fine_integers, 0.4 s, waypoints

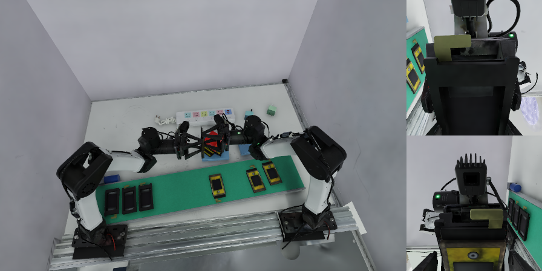R 290 -25 218, 1 100 0, -1 0 -100, 67. L 264 0 217, -4 -100 1, -2 1 100, 57. Camera -180 -6 967, 55 -1 -84, -6 -100 -3
29009,-2467,21807,-15742,123,33,6732,26390,22,21738,15615,-418,-146,5668

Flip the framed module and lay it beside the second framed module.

31797,-5736,20071,-18024,-1154,-759,8338,25966,2780,20579,16774,-49,52,4113
